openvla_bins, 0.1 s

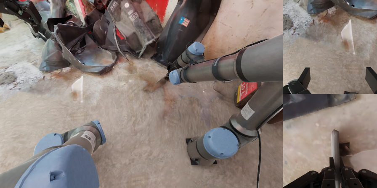R 204 -148 932, -29 29 91, 59 81 -7, 7. L -406 -221 420, -31 31 90, 95 4 31, 87. Camera 749, 3 -56 -83

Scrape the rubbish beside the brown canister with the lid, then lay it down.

131 131 126 128 128 127 0 128 128 128 128 128 128 255
